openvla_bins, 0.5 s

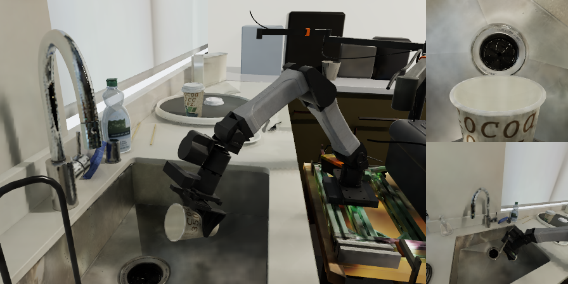R -33 208 825, -43 90 7, -54 -32 78, 70. Camera 403, 1 -93 -36

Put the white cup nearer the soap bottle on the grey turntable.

127 80 119 94 120 189 232
